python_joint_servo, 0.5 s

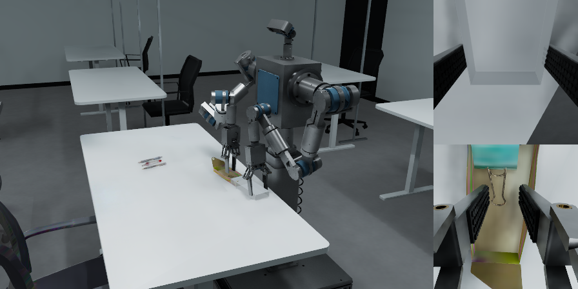R joints 145 -97 -139 -96 48 131 -33, 241 -65 50, 0 0 -100, 96 29 0, 31. L joints -86 -110 165 -118 16 145 15, 194 152 20, -4 16 -99, -98 -19 1, 74. Camera 951 1673 861, -32 -88 -34, -94 35 0
right.servo_j([2.527, -1.697, -2.421, -1.684, 0.842, 2.282, -0.582])
right.gripper.move(0.031)
left.servo_j([-1.503, -1.915, 2.878, -2.064, 0.271, 2.528, 0.257])
left.gripper.move(0.074)

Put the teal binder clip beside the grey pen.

right.servo_j([2.512, -1.672, -2.430, -1.707, 0.846, 2.271, -0.609])
right.gripper.move(0.032)
left.gripper.move(0.065)
